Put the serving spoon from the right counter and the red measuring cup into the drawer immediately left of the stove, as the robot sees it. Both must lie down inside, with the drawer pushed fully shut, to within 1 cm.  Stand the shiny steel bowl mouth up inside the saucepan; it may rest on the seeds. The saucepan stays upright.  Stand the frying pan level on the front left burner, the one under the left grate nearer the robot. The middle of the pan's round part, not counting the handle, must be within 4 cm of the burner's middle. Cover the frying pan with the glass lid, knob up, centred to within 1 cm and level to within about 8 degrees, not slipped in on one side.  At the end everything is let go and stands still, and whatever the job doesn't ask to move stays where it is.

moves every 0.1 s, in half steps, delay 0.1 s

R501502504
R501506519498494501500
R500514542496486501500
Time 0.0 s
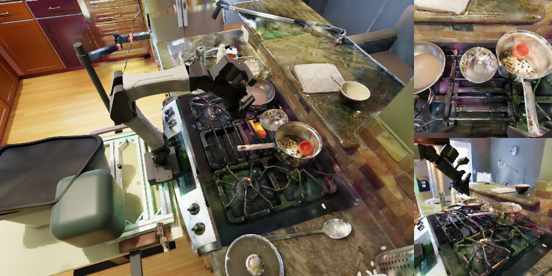C554 R532658396571567520527501404073

R499524572494476502500
R498536597491468501500
R491550616487462502500
R480560631484456502500
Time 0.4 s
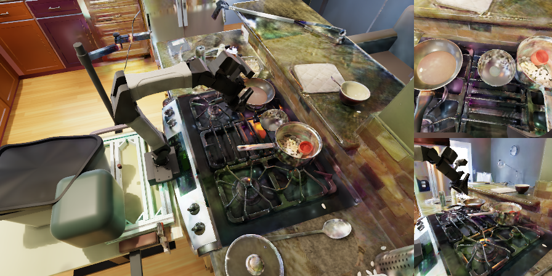C554 R530660409568567529540500408073

R465570647481450501500
R446578656480446499500
R423588662476444497500
R399594662477440495500
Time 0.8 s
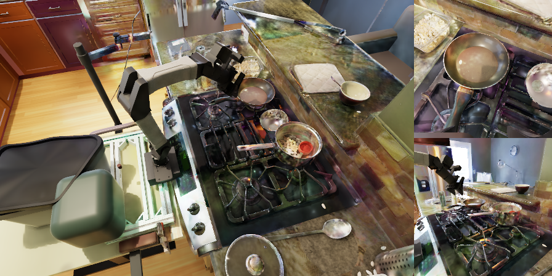C554 R523668435557569544566494425073

R377596658477438492500
R357596648478438489500
R341596632478438486500
R327598615481438484500
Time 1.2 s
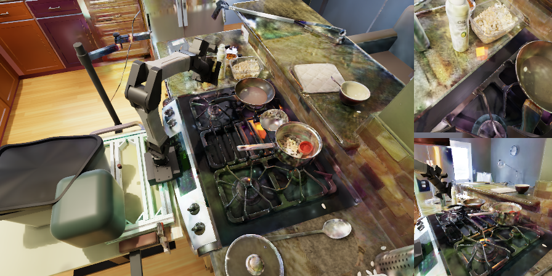C554 R500680463539573556589486456073

R316598593483438483500
R313598571485440482500
R315594550486444480500
R324588531488448479500
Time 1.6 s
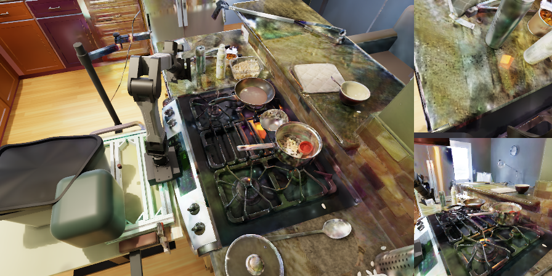C554 R466693480522575562597478493073

R337582512489452481500
R357576498492458481500
R379572485493464483500
R405564479493470483500
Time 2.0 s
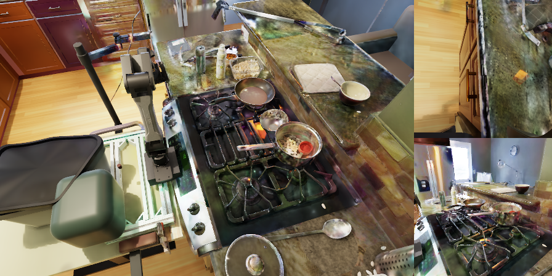C554 R436702484508576565593472522073

R433556478492478486500
R464544484494486487500
R492536486495494489500
R506530488496498491500
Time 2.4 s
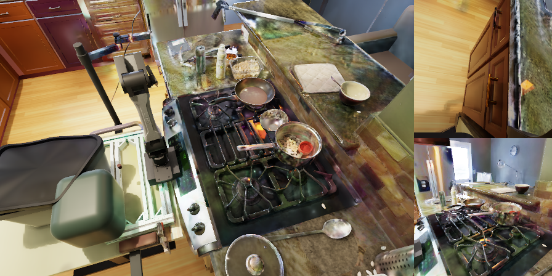C554 R423707483502576565589468534073

R510530486494500492500
R508530484493500493500
R509532481493500493500
R509532481493500493500
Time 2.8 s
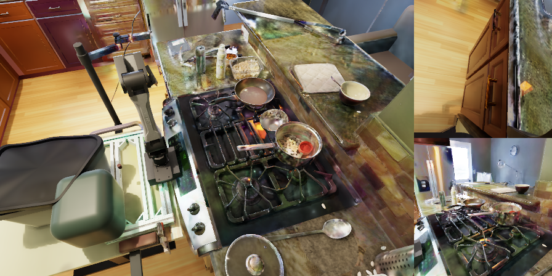C554 R423707484503575566588467534073

R508530484493498493500
R503520490494498495500
R500506497
hold
